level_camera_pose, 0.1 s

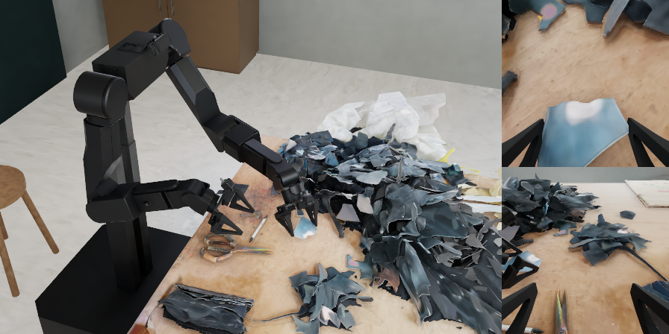R -18 1095 1329, 88 38 -29, -32 1 -95, 99. L 164 1217 1440, 33 79 -52, -85 2 -52, 84. Camera 1257, 0 56 83, 100 0 0
R496774582588538471468501405099 L541804610533579448415502448084

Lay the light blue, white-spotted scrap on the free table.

L543806612535579449415503447079
